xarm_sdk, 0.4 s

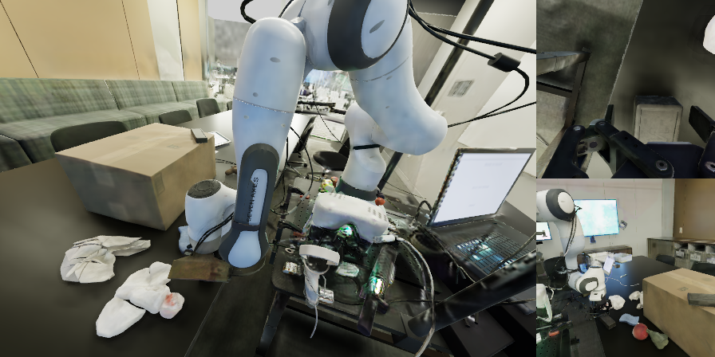R 380 314 19, 0 2 -100, 95 31 0, 87. Camera 193 565 595, 17 -83 -53, -95 -29 15
arm.set_servo_cartesian([380.1, 314.3, 19.1, 179.7, -1.3, 107.9])
arm.set_gripper_position(845)

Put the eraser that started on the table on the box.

arm.set_servo_cartesian([390.4, 291.0, 18.8, 179.9, -1.2, 107.8])
arm.set_gripper_position(850)
